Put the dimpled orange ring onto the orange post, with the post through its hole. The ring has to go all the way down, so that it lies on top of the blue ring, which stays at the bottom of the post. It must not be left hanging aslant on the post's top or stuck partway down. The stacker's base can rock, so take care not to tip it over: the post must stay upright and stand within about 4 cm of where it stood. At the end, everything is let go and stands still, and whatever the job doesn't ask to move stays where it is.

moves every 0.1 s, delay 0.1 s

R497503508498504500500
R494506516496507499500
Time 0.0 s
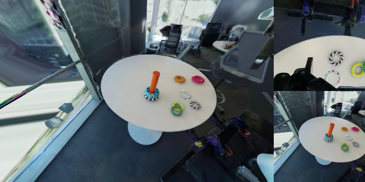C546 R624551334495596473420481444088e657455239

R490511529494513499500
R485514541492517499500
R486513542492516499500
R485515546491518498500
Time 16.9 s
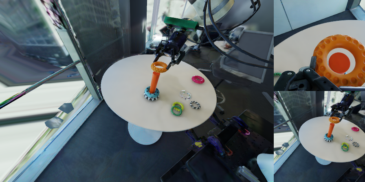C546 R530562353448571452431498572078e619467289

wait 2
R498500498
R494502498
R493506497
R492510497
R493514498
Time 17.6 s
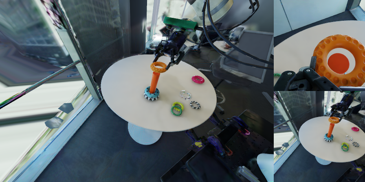C546 R529562353448570452431499572078e618467290

R495516499
R496517500
R496517501
R496517500
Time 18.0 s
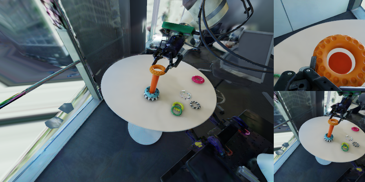C546 R529566352448570451431500572078e617468291

R496518500
R497519499
R497520499
R498522499
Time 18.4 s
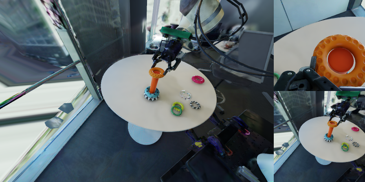C546 R528571353448570450431500572078e616470293

R498523498
R498525498
R499526498
R499528498
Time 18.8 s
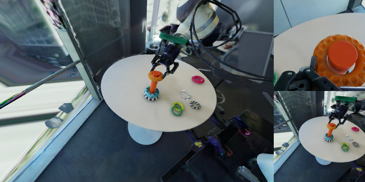C546 R528577353448570450431500572078e614472295

R500530497
R500531497
R500532497
R500533497
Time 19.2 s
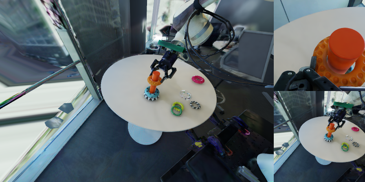C546 R528585353448570450431500572078e612475297

R500532497
R500524497
R500521497
R500517498
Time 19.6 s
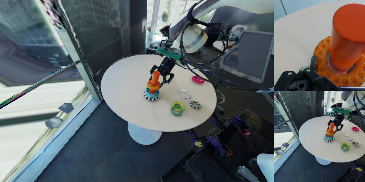C546 R528594353448570450431500572078e610478300

R499516498
R499514498
R499510498
R500510499
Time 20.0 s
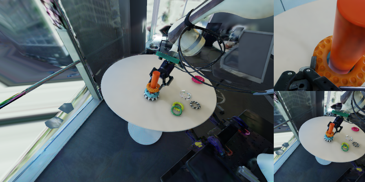C546 R528598352448570450431500572077e609480301

R500509499
R499510499
R499512499
R499510499
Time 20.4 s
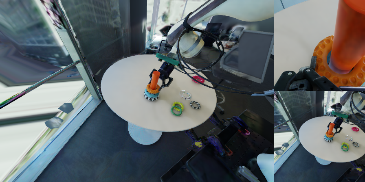C546 R528600352448570451431500572077e608481302

R499507500
R499504500
R499502500
hold
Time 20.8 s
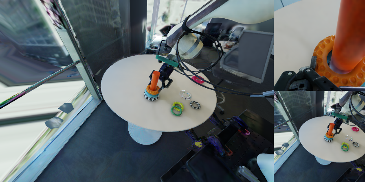C546 R528602352448570450431500572077e608482302

hold
hold
hold
hold
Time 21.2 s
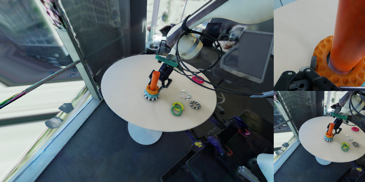C546 R528602352448570451431499572077e608482302

R502500499
R502500499
R502500498
R502500498
R501500498
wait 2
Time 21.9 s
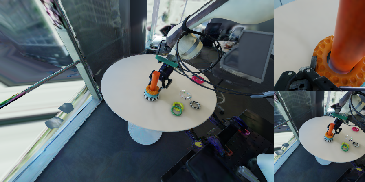C546 R528602352448570451431499572077e608482302

hold
R501499499500500499514
R501499499500500499511
R501499499500500499511
R501499499500500499507
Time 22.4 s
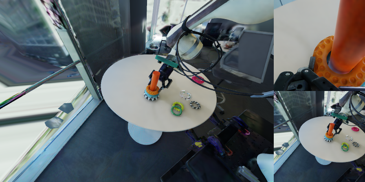C546 R528602352448570451431499572085e608482302

hold
hold
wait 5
R505499504
R509497509
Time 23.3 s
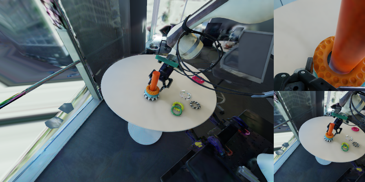C546 R528602352448571451431499572088e608481302

R519489519
R528481527
R534465533
R535453535
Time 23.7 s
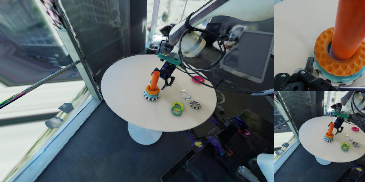C546 R533600357449572453431499573088e610480302

R524461526498500502500
R512474515
R502489505497499501500
R498498500497498500500
